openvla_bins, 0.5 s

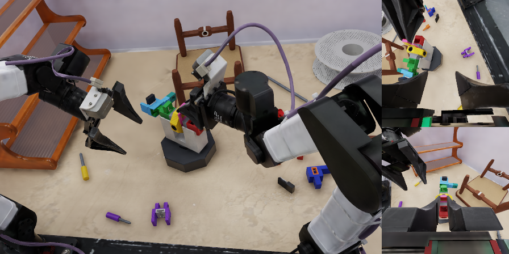R -11 -48 765, -78 -34 53, 60 -65 46, 17. L -134 16 770, 88 46 15, -38 85 -38, 77. Camera 701, -16 -67 -73

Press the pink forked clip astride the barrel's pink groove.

129 134 135 128 128 128 3 128 128 128 128 128 128 222
